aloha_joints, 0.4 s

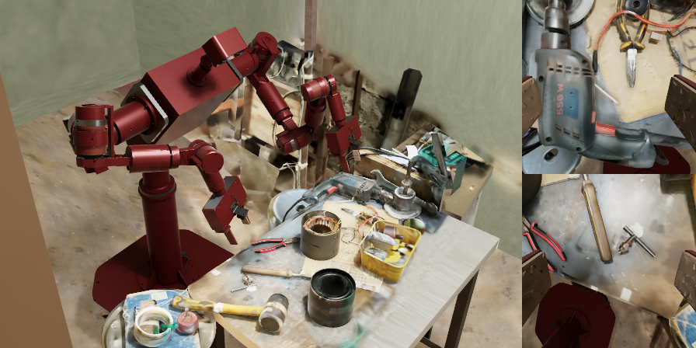R joints 64 62 -22 -97 100 60 55, 610 -235 190, 27 22 -94, 24 -96 -15, 74. L joints -8 103 -66 -95 -5 134 -33, 662 289 168, 36 2 -93, 6 -100 0, 74. Base. Camera 1473 -1231 1283, -51 65 -56, 79 62 0
[-0.143, 1.801, -1.153, -1.663, -0.085, 2.341, -0.583, 1.00, 1.114, 1.090, -0.384, -1.698, 1.752, 1.041, 0.954, 1.00, 0.000, 0.000, 0.000]

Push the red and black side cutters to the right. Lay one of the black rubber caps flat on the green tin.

[-0.143, 1.801, -1.153, -1.663, -0.085, 2.341, -0.583, 1.00, 1.114, 1.089, -0.384, -1.698, 1.752, 1.041, 0.954, 1.00, 0.019, 0.004, -0.012]
